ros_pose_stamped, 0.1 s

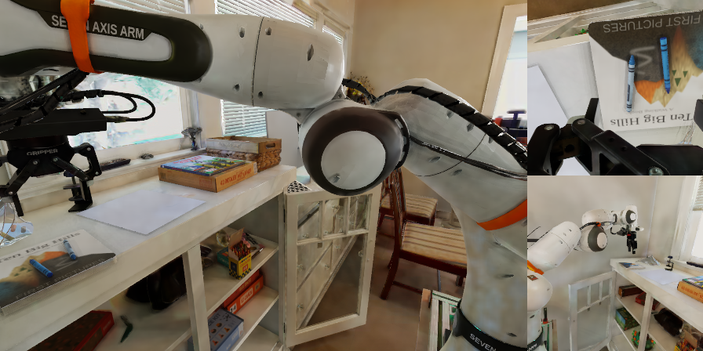R 668 397 121, 12 -1 -99, 16 99 1, 87. Camera 125 526 294, 56 -78 -29, -82 -57 -2
pose: {position: {x: 0.6683, y: 0.3973, z: 0.1210}, orientation: {x: 0.079, y: 0.995, z: -0.002, w: 0.061}}
gripper: {position: 0.0873}

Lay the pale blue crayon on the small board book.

finished: true
